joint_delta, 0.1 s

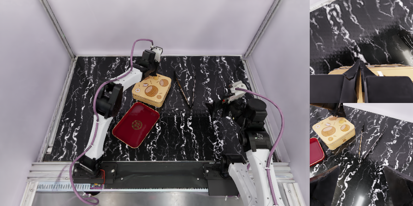R joints -1 32 36 -20 -25 -6, 247 -238 249, 88 41 -24, 42 -91 0, 86. L joints -27 136 108 -9 -2 -2, 567 29 75, 74 -33 -59, -41 -91 -1, 0. Camera -186 22 938, 52 0 -86, 1 -100 0

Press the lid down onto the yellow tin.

R500500500500500500501 L481352347529480479500
